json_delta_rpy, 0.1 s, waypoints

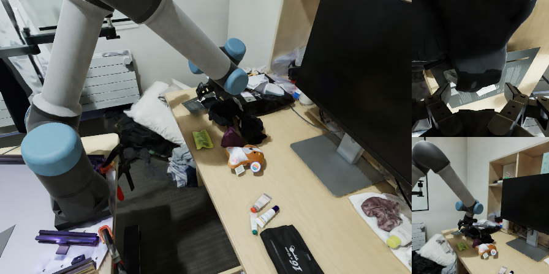R 520 345 53, -17 42 -89, -99 -7 15, 78. Camera 188 -497 648, 26 69 -68, 94 -35 0

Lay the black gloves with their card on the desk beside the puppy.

{"arm": {"position": {"x": 4.0, "y": -25.4, "z": 58.2}, "rotation": {"roll": 0.2, "pitch": -0.2, "yaw": 0.0}, "grip": 0.94}}
